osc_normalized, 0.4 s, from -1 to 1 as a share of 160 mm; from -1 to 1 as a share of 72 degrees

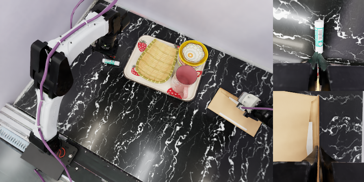R 527 -311 52, 46 60 -66, 86 -10 50, 1. L 439 288 69, -8 28 -96, 96 26 0, 0. Camera 148 1 766, 28 15 -95, 47 -88 0

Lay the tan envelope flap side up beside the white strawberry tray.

[0.006, -0.003, 0.003, 0.000, -0.003, -0.001, 0.07, 0.000, 0.000, 0.000, 0.000, 0.000, 0.000, 1.00]
